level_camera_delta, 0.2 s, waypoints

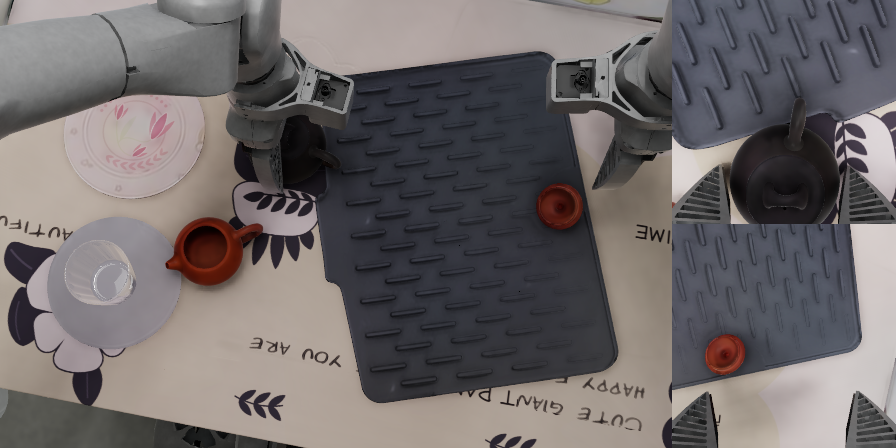R 293 907 313, 5 99 13, 3 -14 99, 119. L -60 1013 329, 9 100 -3, -25 0 -97, 104. Base. Camera 1035, 0 98 22, 100 0 0

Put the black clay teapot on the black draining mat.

R500500500500500500500 L498501500500500500491 B500500500
